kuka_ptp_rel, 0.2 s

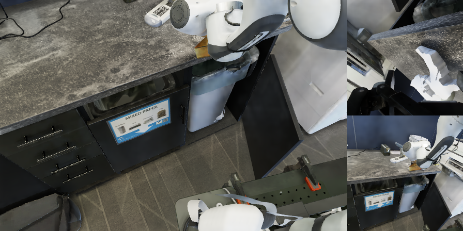R joints 19 35 -8 -105 -77 134 90, 708 9 85, 47 -66 -59, 43 75 -50, 88. Camera 25 351 685, 51 -10 -85, -19 -98 0

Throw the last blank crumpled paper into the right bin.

PTP_REL {A1 -1.36, A2 1.35, A3 1.42, A4 3.85, A5 3.88, A6 -0.41, A7 -2.51}
GRIP(88.0)
